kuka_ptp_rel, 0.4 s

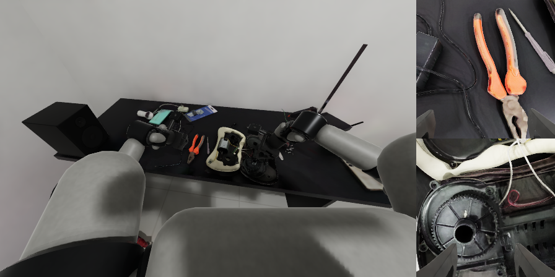R joints -13 60 -24 -141 9 72 -48, 439 -159 119, 17 30 -94, 87 -49 0, 41. L joints 6 40 3 -138 31 70 -11, 515 191 129, 60 -31 -74, -46 -89 0, 67. Torso joints 692. Base. Camera 64 59 591, 70 0 -71, 0 -100 0

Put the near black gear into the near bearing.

R: PTP_REL {A1 0.20, A2 5.79, A3 0.16, A4 -1.36, A5 8.59, A6 -3.74, A7 6.08}
R: GRIP(42.3)
L: GRIP(68.3)
